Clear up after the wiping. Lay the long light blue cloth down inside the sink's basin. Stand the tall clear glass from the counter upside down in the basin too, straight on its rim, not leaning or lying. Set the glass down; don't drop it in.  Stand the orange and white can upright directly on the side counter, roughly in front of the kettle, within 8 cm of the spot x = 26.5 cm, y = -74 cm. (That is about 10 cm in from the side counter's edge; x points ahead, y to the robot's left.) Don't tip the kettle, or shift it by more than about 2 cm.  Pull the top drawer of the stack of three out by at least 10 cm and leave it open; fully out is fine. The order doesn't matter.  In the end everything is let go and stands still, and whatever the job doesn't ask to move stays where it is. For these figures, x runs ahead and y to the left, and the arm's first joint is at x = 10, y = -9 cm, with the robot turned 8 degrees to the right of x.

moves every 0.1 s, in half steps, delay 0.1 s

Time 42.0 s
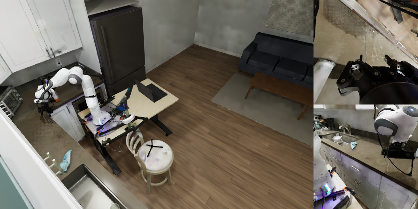C542 R203844572496589455600500491080e309727602

R503496500499500499462
R501498499499500499472
R501500499499500499475
R501500499499500499475
R501500499499500499475
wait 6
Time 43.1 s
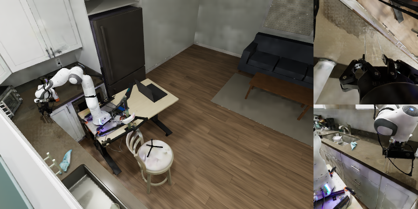C542 R203843573495589455600500491065e310726602

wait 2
R500482500
R501464499
R506428491
R506394486
R522380463504506501490
R538378442504508501490
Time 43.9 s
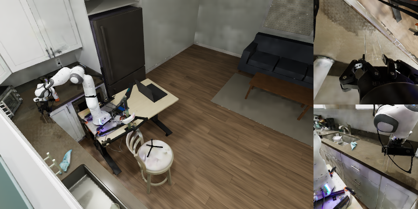C542 R205836570497588453600499493065e314726604

R565408409504510501490
R586438388504512501490
R601466375504512501490
R603482374506514503490
R600486374506516506490
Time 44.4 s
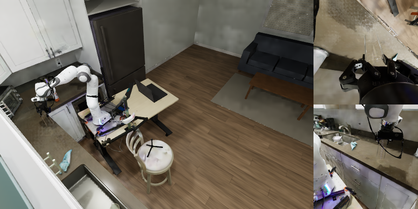C542 R219823551498588453600497491065e329725606

R596484375504518507490
R594480374501518507490
R591478371499518507490
R589478368499518507490
R587478367499518507490
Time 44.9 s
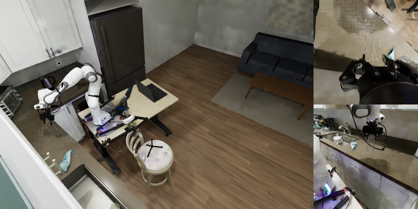C542 R239823526497590456599497487065e340726608

R586478362499518507490
R583478360496516507490
R580480357494516506490
R577480351494516506490
R573482344493516504490
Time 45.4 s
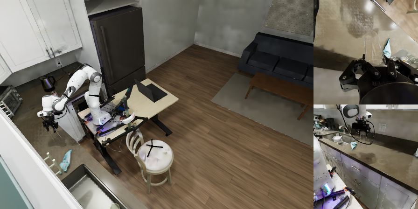C542 R259822502493590458598499482065e344726606

R570482336494516503490
R566484329494514503490
R566486323494514503490
R561488319493512501490
R561488316492512500490
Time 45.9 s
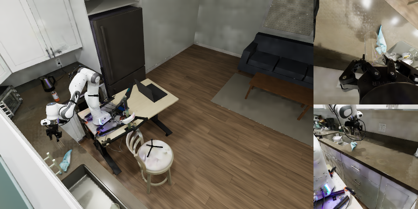C542 R276823477489591459597501476065e340726598

R559488313490512499490
R560488309490512499490
R561488302487512496490
R564488299486512494490
R564492296487512490490
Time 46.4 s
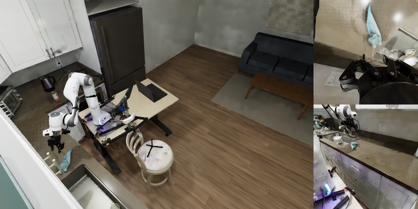C542 R290825450483591461596506472065e324728583

R566498297490512490490
R566502297493512490490
R566508297493512493490
R563510306494512494490
R559512316493512496490
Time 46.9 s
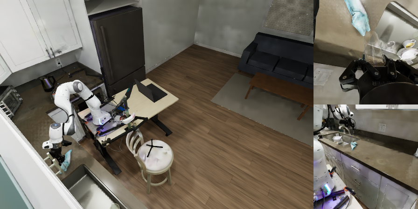C542 R303826421484590460595502468065e307739562

R547510339494512497490
R538508357493510499490
R524504385494510500490
R515500408493510501490
R507498434494508503490
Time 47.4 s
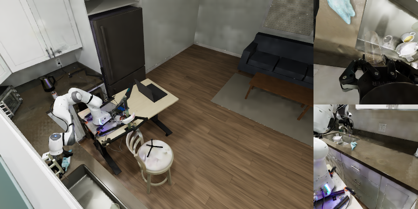C542 R312829399485591460594500466065e307754543

R503494452494508503490
R500494466494506503490
R498492473493506504490
R500492477493506504490
R501494479494506506490
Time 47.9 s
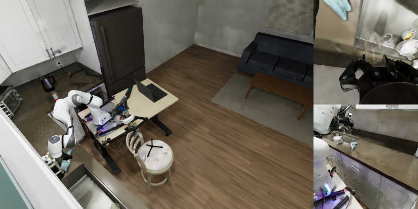C542 R312829395485591460593499464065e308759539

R504496482494504503490
R504498487
R501500493
R497500497
hold
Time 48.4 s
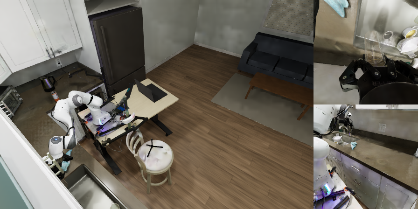C542 R313828392483589458593500462065e309761538

hold
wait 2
R500516494
R499534490
R497570480
R496598470
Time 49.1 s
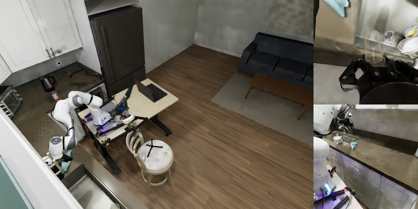C542 R312830392483589459593500462065e309762537

R496630459
R496650453
R497664455
R497668460
R500658469
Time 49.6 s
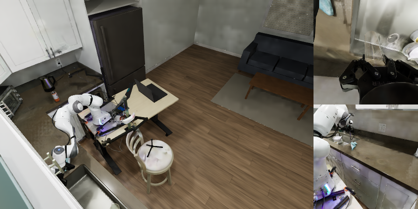C542 R311856388483590459593501463065e309775530

R500646477
R501620482
R500598483
R499570484
R499550487
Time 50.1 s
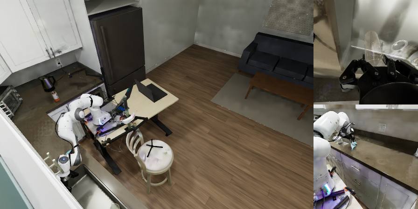C542 R311882386483590459593500463065e311791525

R499536487
R499530490
R497526492
R499526493
R497518494
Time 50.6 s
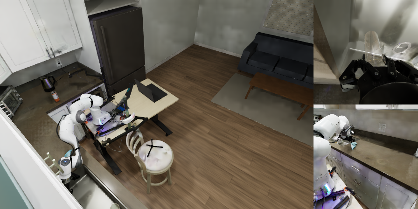C542 R311889385483590459593500463065e312797524

R499512496
R499512499
R500512500
R500512500
R500512500
R500512500
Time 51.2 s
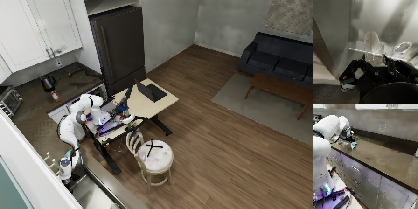C542 R311890384483589458593500463065e312798523

R500512503
R500512503
R500512503
R501512504
R501512504
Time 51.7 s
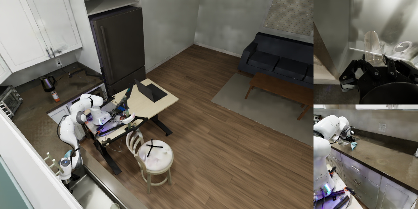C542 R311890384483589457593500463065e312798523

R500504503
R500498500
R500498500503500500522
R500498500503500500522
R501498501503500500522
R500496503503500500514
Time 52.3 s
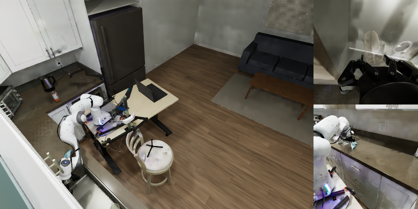C542 R311890383483589457593500462078e312799523

R500494503
R500492503
R500492503
R500494503
R500496506
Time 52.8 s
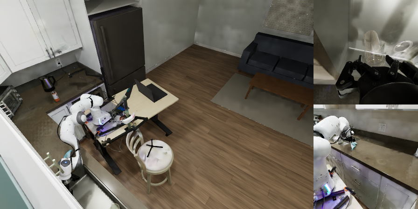C542 R311890383483589457593500462087e313800523

R500498506
R501498507
R501498504
R504482510
R507466516
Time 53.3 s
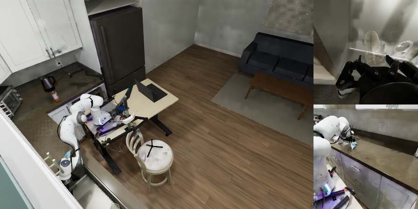C542 R310890383482589458592500462087e313799523

R511434528
R514410542
R510380558
R507358569
R499356586506502497500
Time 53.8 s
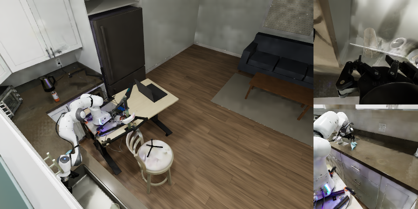C542 R313876384483588456593500464087e312788526

R495362599507500499500
R485394626511494497500
R477424646516486499500
R465458668518478499500
R458478681520474500500
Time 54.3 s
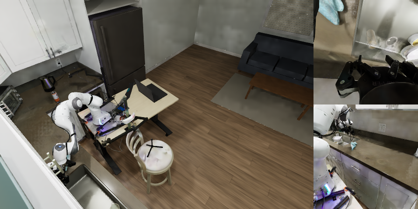C542 R310853397485590460594500466087e307764537

R457488685518472499500
R461488684516470499500
R463484680514470497500
R463482677513470499500
R460478674511470500500
